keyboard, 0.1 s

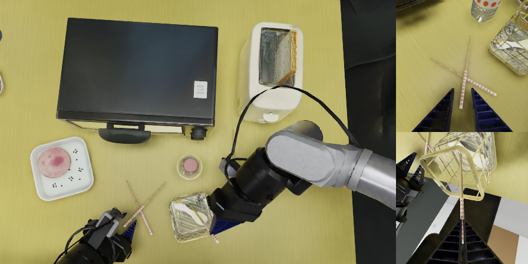R 62 714 -113, -48 68 -56, 87 46 -18, 5. L -146 830 -101, 41 77 48, 83 -10 -55, 31. Camera 872, 4 99 15, 100 -4 0

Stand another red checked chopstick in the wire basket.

R> a1 f2 x5 L> f1 s1 e1
